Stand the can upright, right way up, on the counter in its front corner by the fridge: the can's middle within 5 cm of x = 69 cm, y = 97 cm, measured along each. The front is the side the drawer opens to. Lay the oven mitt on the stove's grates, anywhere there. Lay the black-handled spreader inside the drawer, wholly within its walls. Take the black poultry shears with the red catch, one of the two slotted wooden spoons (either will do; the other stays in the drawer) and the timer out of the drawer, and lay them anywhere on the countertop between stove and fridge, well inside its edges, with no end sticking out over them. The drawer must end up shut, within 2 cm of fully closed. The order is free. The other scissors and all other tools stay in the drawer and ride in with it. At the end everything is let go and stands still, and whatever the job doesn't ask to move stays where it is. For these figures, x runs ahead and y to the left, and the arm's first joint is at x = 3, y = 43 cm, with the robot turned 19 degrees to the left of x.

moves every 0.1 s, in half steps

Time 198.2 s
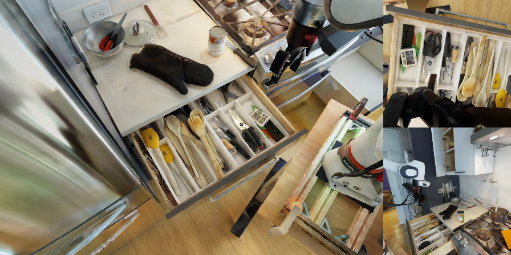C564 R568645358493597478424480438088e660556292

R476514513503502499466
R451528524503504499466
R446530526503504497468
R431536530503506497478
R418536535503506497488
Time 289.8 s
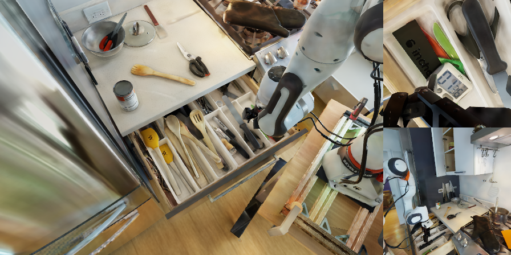C564 R575735370507600506400507503088e590568337

R515522534507556494500
R514526535508556493500
R514528535508556493500
R514528537506554492500
R515528538506554492500
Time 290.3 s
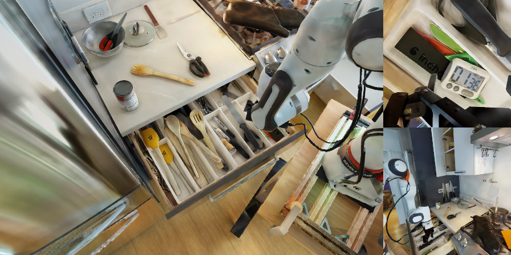C564 R578736374512599505406510532088e587570335

R512526532506540492500
R512524532508538493500
R511524529508536493500
R513524530508536493500
R512524532508534493500
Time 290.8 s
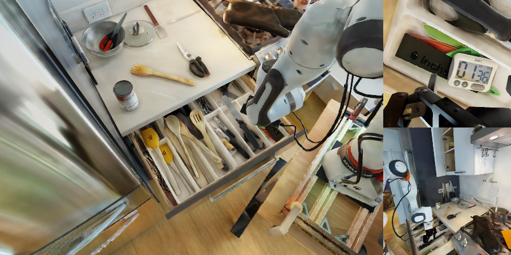C564 R580738377516599502418512555088e584572333

R513524533508534493500
R515524534508536493500
R513522530507528494500
R510520527507518494500
R508520521504512495500
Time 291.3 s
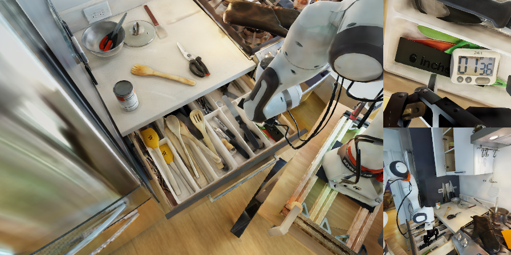C564 R581738379518598501427512567088e582573333

R507518519504508495500
R507518519504506495500
R507516519504504495500
R506516516504504495500
R504512511
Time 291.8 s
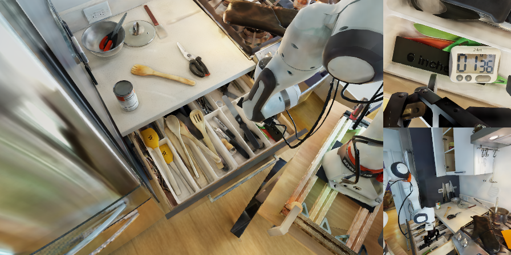C564 R582740381519598502430513570088e580575333

R502508505
hold
hold
R499494502
R499494502
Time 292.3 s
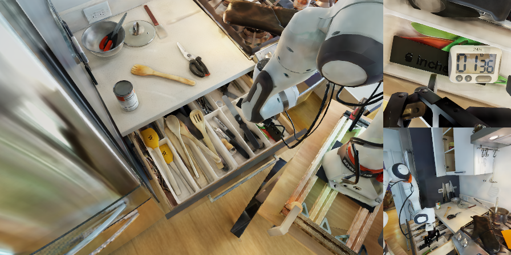C564 R582741382520598502430513570088e579577333

R499494502
R500494500
R498496499
R498496499
R498496499
R498496499
R499496497
R501496498
R502496496
R502496496
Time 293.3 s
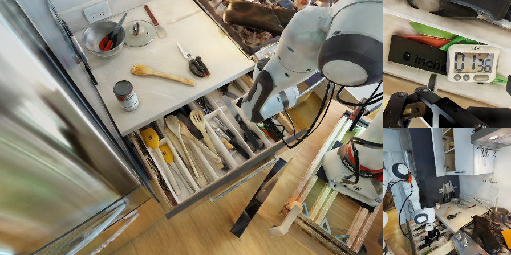C564 R582741382520598503430512570088e579576333

R503498497
R504498495
R503500497
hold
hold
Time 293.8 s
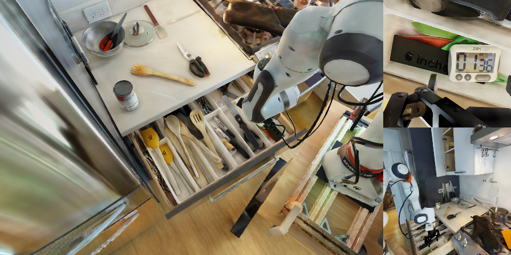C564 R582741382520598503430513570088e580576335

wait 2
R500520504508498510500
R501540507516496518500
R506552505515498520500
R516558508510498516500
R517558510506500507500
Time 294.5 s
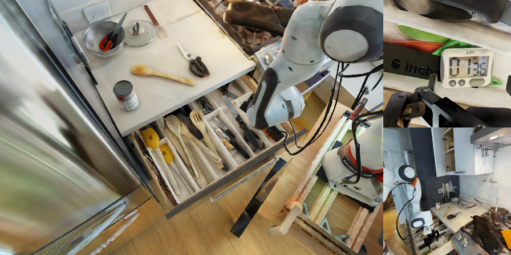C564 R582745383509599512429498570088e583579347

R515560507
R506560501
R500562500
R497554501
R499546502
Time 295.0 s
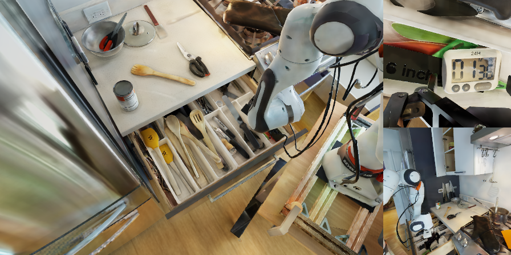C564 R583750383508599513429497570088e583584354

R501540503
R497534507
R493532510
R492532512
R497532507494498495500
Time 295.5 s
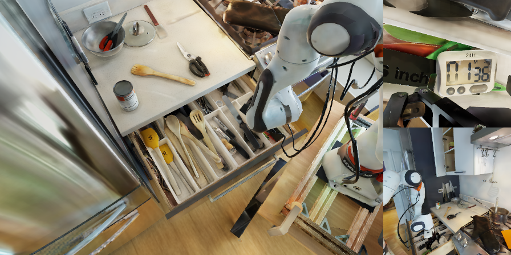C564 R581751385507599514429495570088e582586354

R503534503491498491500
R509540500481500480500
R511544496471502471500
R503538497475502473500
R494532499484502482500
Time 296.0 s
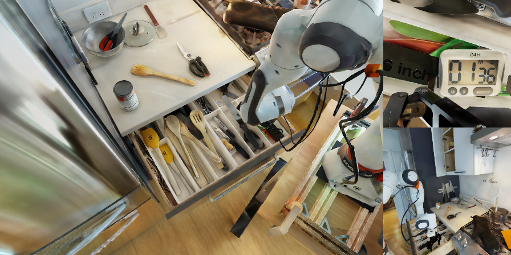C564 R582753385517598503429510570088e577586347

R496530498492502490500
R505530498494504493500
R510528502496504494500
R508526502495504496500
R502522501
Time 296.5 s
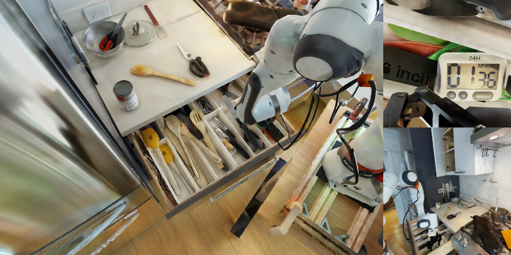C564 R583755385520598501431514571088e574588344

R498516499
R498508499
hold
hold
R500494500
